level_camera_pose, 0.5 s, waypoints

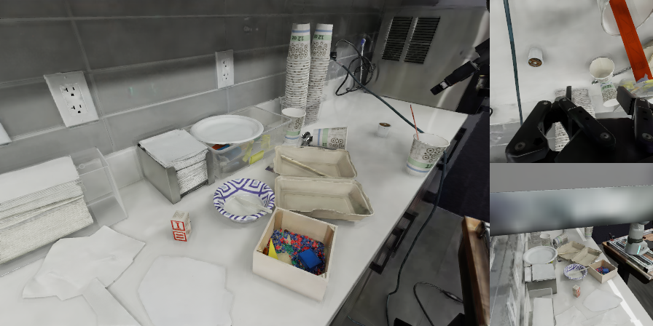R 562 200 702, -49 80 34, -70 -13 -70, 67. Camera 432, 0 54 84, 100 0 0
R640550425451580534430487430067

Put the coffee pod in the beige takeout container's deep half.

R640555448476594525408486464074
